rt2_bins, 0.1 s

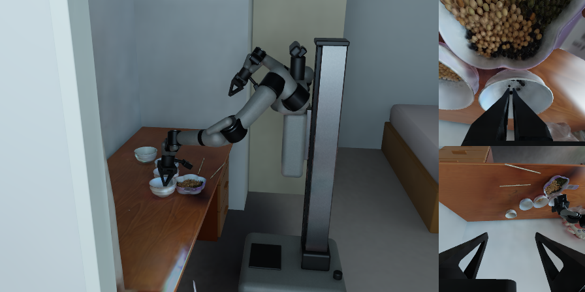R 279 -246 374, 57 6 -82, -1 100 7, 89. L 528 126 49, 13 8 -99, -46 89 1, 5. Camera 76 1790 845, 12 -93 -34, -99 -13 0

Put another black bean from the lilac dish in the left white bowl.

0 128 128 128 128 128 128 2 128 128 126 128 128 128 250
